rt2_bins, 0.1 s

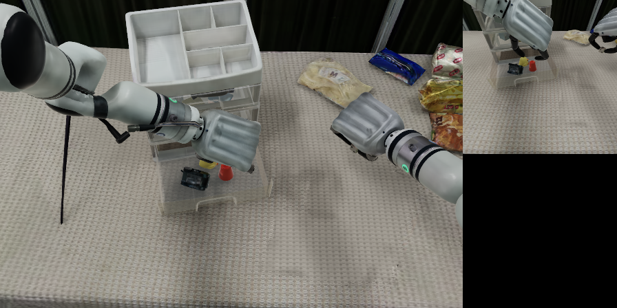R 481 -216 68, 4 1 -100, 72 69 4, 14, tips -19 104 106, -40 120 134, -36 84 80, -50 86 65, -64 81 48. L 433 31 70, 19 18 -96, -9 -98 -20, 33, tips -3 96 118, 16 125 146, 18 85 84, 34 85 74, 52 85 66. Camera 2 -1 712, 57 2 -82, 5 -100 1

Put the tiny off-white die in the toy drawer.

0 127 149 133 131 123 131 236 128 128 128 128 128 128 128 128 128 128 128 128 128 128 128 120 144 132 126 127 135 159 128 128 128 128 128 128 128 128 128 128 128 128 128 128 128
